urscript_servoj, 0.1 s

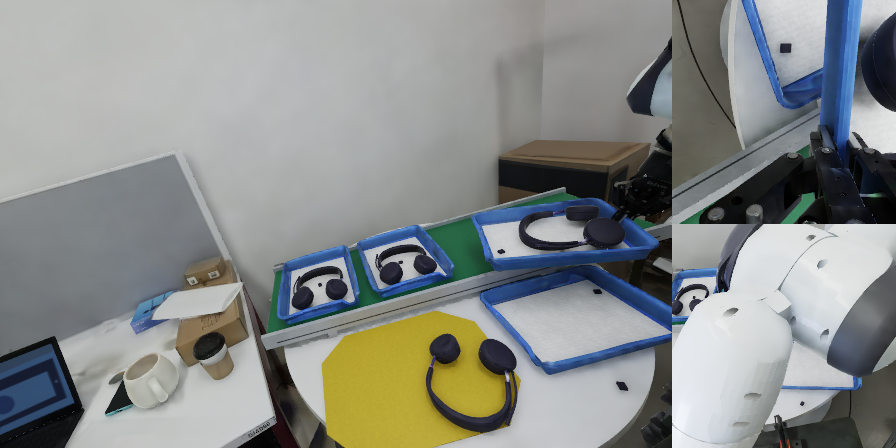R joints -57 42 10 -98 26 128 -37, 488 -413 171, 26 40 -88, 43 77 48, 10. Camera 58 315 599, 90 -17 -40, -28 -93 -24
servoj([-1.0000, 0.7272, 0.1729, -1.7045, 0.4527, 2.2301, -0.6542])
rq_move(226)

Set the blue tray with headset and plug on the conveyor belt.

servoj([-0.9825, 0.7407, 0.1587, -1.7004, 0.5407, 2.3326, -0.4653])
rq_move(255)
